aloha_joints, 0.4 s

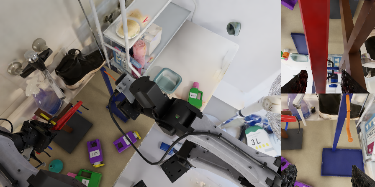R joints 17 56 51 -34 0 0, 296 -60 402, 74 22 -64, 29 -96 0, 65. L joints 23 113 96 -74 31 -88, 372 215 312, 18 -49 -85, 93 36 0, 41. Camera 71 30 987, 32 -23 -92, -58 -81 0
[0.403, 1.964, 1.670, -1.296, 0.550, -1.535, 0.44, 0.298, 0.974, 0.887, -0.602, 0.009, -0.003, 0.69]

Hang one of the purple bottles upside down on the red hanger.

[0.435, 1.967, 1.765, -1.447, 0.538, -1.474, 0.45, 0.298, 0.974, 0.887, -0.602, 0.009, -0.003, 0.69]
